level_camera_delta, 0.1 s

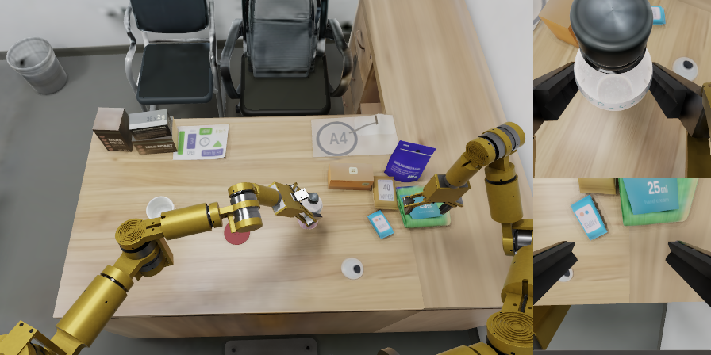R 455 1124 444, 1 100 2, 100 -1 0, 91. L 126 1150 475, 53 82 23, 39 0 -92, 66. Camera 1324, -1 89 45, 100 2 0

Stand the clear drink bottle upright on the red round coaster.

R500500500 L485487503501501499485
